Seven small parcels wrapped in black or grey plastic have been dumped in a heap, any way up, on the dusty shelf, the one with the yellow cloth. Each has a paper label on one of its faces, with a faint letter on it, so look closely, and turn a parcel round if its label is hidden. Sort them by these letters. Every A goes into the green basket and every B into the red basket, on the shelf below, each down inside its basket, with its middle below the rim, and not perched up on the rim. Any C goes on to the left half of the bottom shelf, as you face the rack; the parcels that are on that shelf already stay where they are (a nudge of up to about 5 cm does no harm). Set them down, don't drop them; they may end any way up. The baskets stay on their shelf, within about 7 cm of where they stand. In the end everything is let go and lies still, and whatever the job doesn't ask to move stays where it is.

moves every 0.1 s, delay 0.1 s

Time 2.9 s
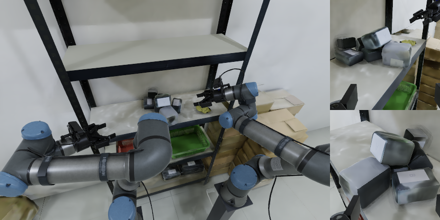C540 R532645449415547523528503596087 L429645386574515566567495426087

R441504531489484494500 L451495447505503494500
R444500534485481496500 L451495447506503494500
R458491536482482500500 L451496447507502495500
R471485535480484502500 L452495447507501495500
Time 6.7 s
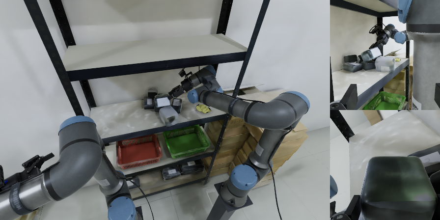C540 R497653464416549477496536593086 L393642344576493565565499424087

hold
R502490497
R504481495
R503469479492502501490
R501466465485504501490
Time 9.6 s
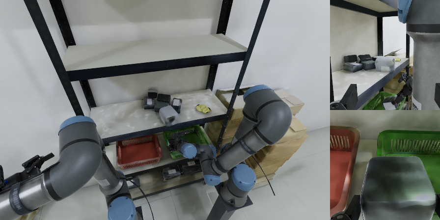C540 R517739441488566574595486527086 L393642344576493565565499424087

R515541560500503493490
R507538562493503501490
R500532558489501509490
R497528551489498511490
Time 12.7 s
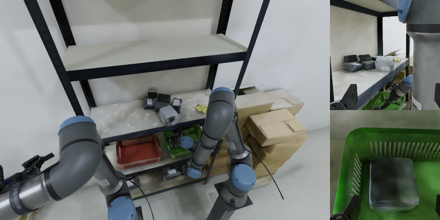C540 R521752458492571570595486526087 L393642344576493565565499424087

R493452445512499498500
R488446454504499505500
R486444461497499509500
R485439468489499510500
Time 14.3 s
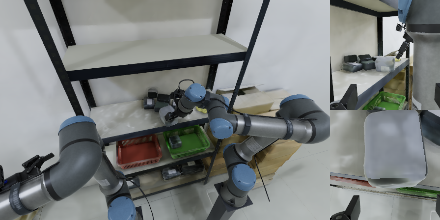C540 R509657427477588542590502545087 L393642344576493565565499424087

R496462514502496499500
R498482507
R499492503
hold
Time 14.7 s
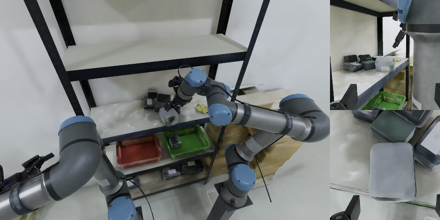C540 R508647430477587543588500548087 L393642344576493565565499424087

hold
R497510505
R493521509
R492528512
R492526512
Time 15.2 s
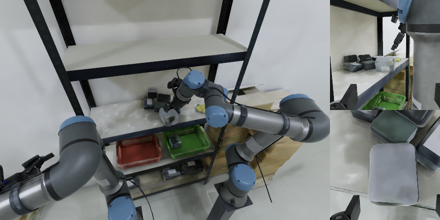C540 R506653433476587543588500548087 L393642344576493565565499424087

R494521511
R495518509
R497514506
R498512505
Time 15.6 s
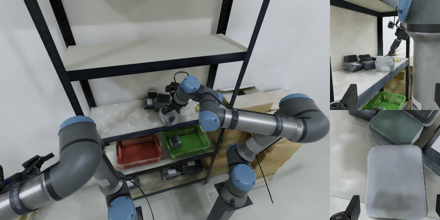C540 R504660437477587543588500548087 L393642344576493565565499424087

R498509504
R498508503
R499505502
R500503501
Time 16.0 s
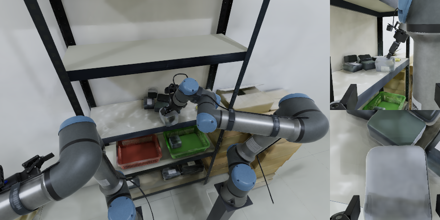C540 R503662438477587543588500548087 L393642344576493565565499424087

hold
hold
R499504502
R498508503
R498509504
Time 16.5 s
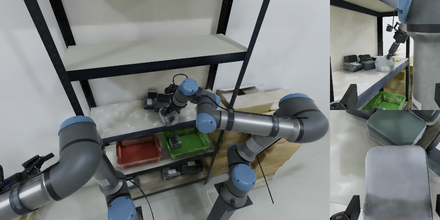C540 R503664438477587543588500548087 L393642344576493565565499424087

R498508504
R499504503500501500460
R500502501500501500460
R500500500500501500460
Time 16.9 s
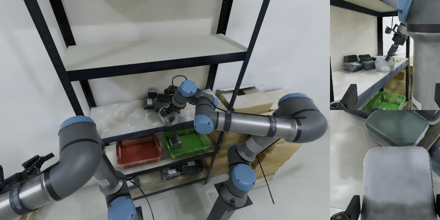C540 R503666439477587543588500547085 L393642344576493565565499424087

R500500500500500499460
R500500500500500499460
R500500500500500500460
hold
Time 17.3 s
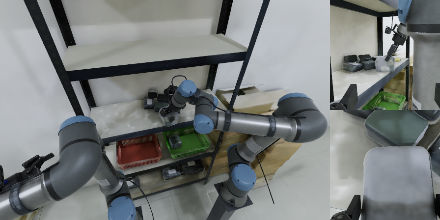C540 R503666439477587543588500547085 L393642344576493565565499424087

hold
hold
hold
R501491494
R501483489
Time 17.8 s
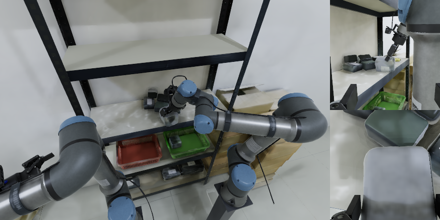C540 R503666439477588543588500547085 L393642344576493565565499424087

R499475474497500503490
R497474463494501506490
R494480447489502509490
R491488440486503509490
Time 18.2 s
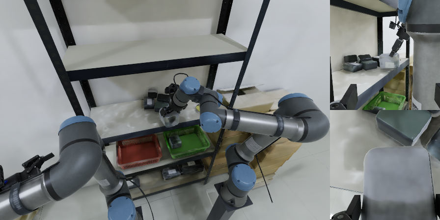C540 R502657427473589537589508545085 L393642344576493565565499424087

R490506443486505506490
R490520450487506503490
R489541464491506499490
R487552471494505497490
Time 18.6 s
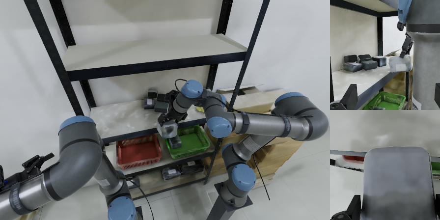C540 R499663407470593524591519537085 L393642344576493565565499424087

R485564482499505494490
R484567487502505494490
R482571499508504494490
R481571506511503494490
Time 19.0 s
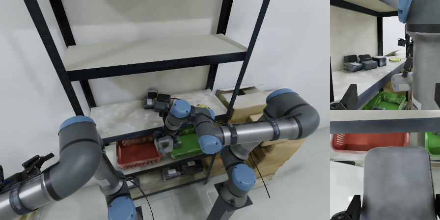C540 R493688402479594527594512532085 L393642344576493565565499424087

R479568519517502495490
R477565527521502497490
R476561537525502498490
R475559540526503499490
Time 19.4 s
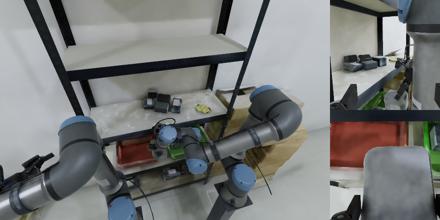C540 R485712411485585551595499530085 L393642344576493565565499424087

R475556544527503499490
R475554545527503500490
R476552548522503500490
R476552550517504501490
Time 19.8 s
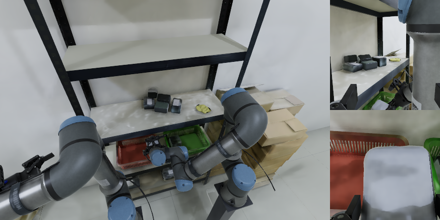C540 R475733428487563576596490525085 L393642344576493565565499424087

R476549552504504502490
R475549552495503502490
R477543548486501503490
R479540543484499503490
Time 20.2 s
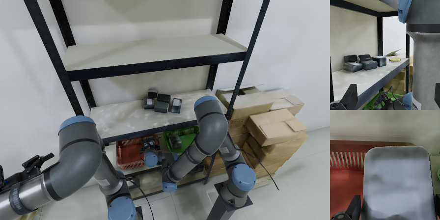C540 R466751447489564576597492521085 L393642344576493565565499424087

R484531533485498504490
R488528525488498503490
R493523513494498502490
R496521507497499501490
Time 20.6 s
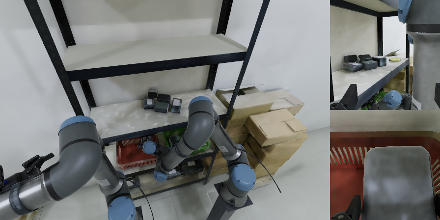C540 R462762456485575564597499524085 L393642344576493565565499424087

R499517501
R499514501
R499507500
R499503500
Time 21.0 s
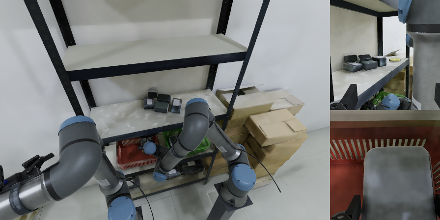C540 R461767457484576563597499524085 L393642344576493565565499424087

hold
hold
R499499500500500501514
hold
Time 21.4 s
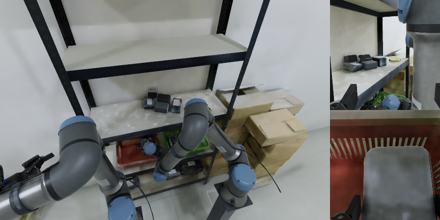C540 R461767457484576563597500524085 L393642344576493565565499424087

R500495497
R502492495
R503484490
R503479488
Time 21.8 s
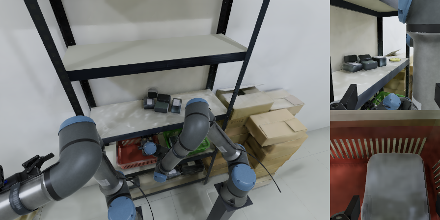C540 R462765455484576563597500524087 L393642344576493565565499424087

R510468478504500496500
R517462471508500493500
R528457462515499490500
R534457459520498489500
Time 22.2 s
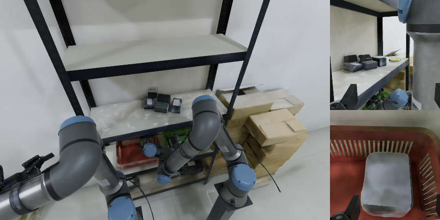C540 R468752445489571570597491524087 L393642344576493565565499424087

R536453459516498491491
R533448462510499495491
R531443469497501498492
R530440473491501499500
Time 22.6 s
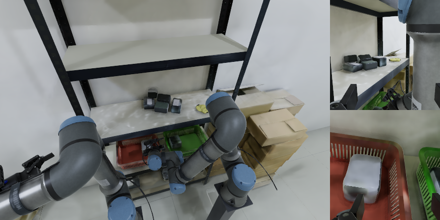C540 R481734431494560580595479523078 L393642344576493565565499424087

R529438478484502500500
R528437479482502500500
R527436482481502500500
R528436483482501500500
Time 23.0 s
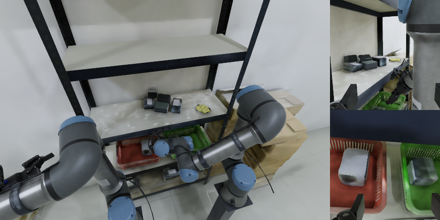C540 R492711424497577564595483525078 L393642344576493565565499424087

R526437489485500501500
R525439493487498500500
R523441503490499500500
R522442509493500501500
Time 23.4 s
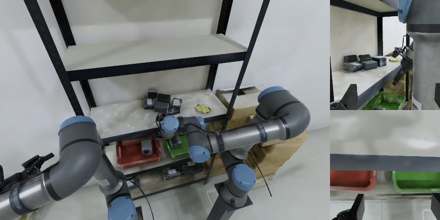C540 R501688421496587550595487529078 L393642344576493565565499424087

R519446524497507503500
R518450533501511504500
R516456544505518504500
R516459549507520505500
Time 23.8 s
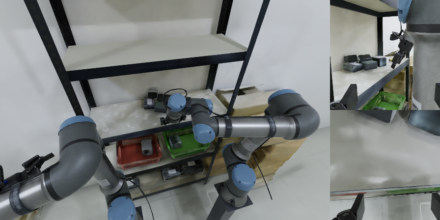C540 R508670432499587550598491517078 L393642344576493565565499424087

R515462553508523505500
R515463554509522506500
R511471543508518504500
R508478533506513504500
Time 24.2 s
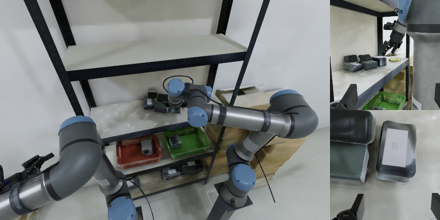C540 R513656451508581558599498489078 L393642344576493565565499424087

R504489516503507502500
R502495507501503501500
hold
hold
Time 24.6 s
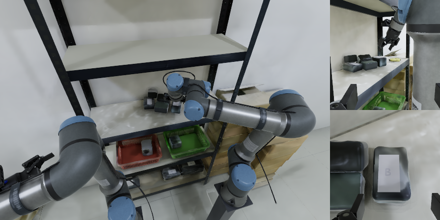C540 R514654455510580559598500483078 L393642344576493565565499424087

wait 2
R501508506
R503517513
R504527519
R505529521
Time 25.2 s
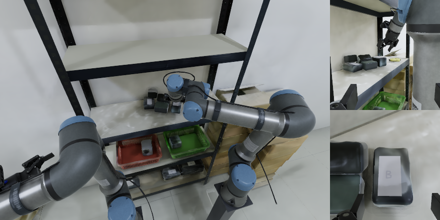C540 R515658459510580559598500483078 L393642344576493565565499424087

R504526519
R504522516
R502518512
R503516510
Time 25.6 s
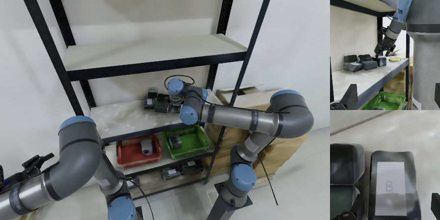C540 R516667465510580559598500483078 L393642344576493565565499424087

R502512508
R502510507
R501506504500500500460
R501503502500500500460
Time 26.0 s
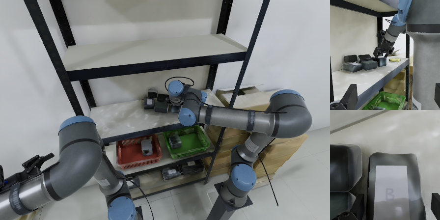C540 R516670467510580559598500483078 L393642344576493565565499424087

R500501500500500500460
R500500500500500500460
R500500500500500500460
R500500500500500500460
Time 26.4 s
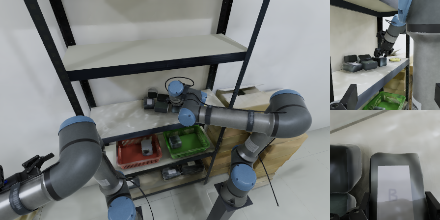C540 R516670468510580559598500483064 L393642344576493565565499424087

R502490497
R504480494
R499473475495496502490
R494474457491492503490
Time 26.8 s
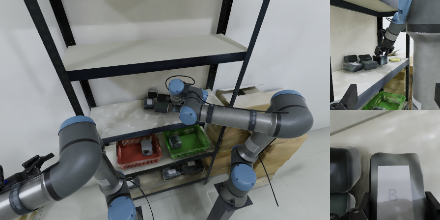C540 R517665465510581558599500483064 L393642344576493565565499424087

R486480437487488504490
R483484430486487504490
R480492425485486503490
R480495425485485503490
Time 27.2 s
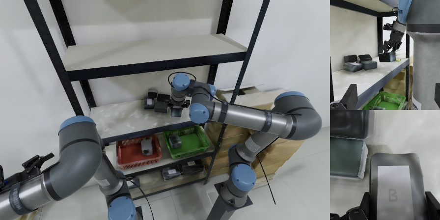C540 R512659440498590543600503499064 L393642344576493565565499424087

R479507427486485501490
R478514430487485499490
R475535442492488495490
R473549453495490493490
